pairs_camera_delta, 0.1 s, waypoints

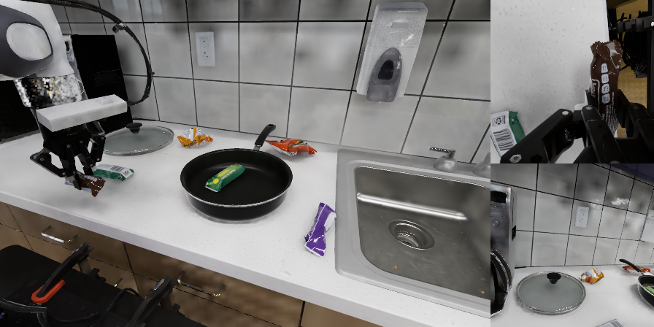R -349 37 517, 1 89 46, -46 42 -78, 24. Camera 362, 1 -88 -47

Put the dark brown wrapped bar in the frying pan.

position x=+42 y=-17 z=-3 rotation rx=+0.3 ry=-1.7 rz=+0.5 grip=-24
